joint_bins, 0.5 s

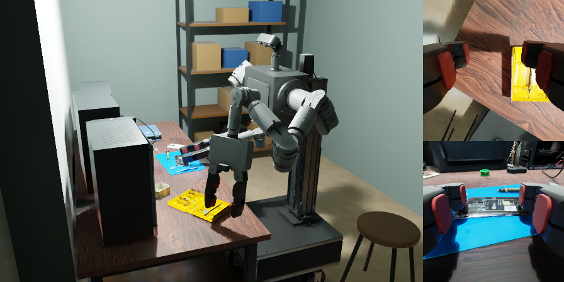R joints -135 88 45 -104 63 -54 -76, 406 -251 40, 96 -16 -25, -17 -99 -1, 106. L joints -147 -59 146 -120 -56 121 -100, 439 438 79, 18 15 -97, 48 -87 -4, 106. Camera 935 1680 852, -32 -88 -34, -94 34 0

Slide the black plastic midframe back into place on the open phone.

131 124 127 129 132 126 128 254 128 128 128 128 128 128 128 255
